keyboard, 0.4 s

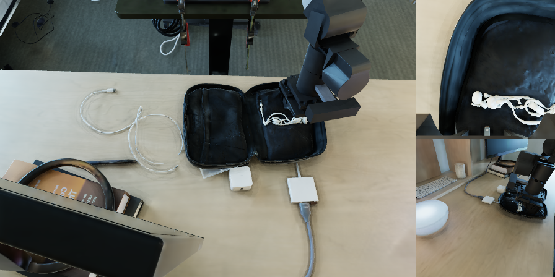R 209 546 380, 3 99 -16, -98 0 -19, 43. Camera 565, 0 89 46, 100 0 0

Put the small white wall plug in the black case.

> d1 r21 s9 k3 l1 x1
